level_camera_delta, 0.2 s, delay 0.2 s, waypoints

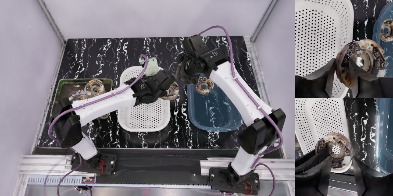R 103 731 479, -24 86 46, 93 34 -15, 41. L 15 783 470, 12 66 74, 96 -25 7, 28. Camera 973, -4 88 48, 100 4 0

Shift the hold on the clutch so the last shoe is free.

R504516483491517499500 L500492507505486498472
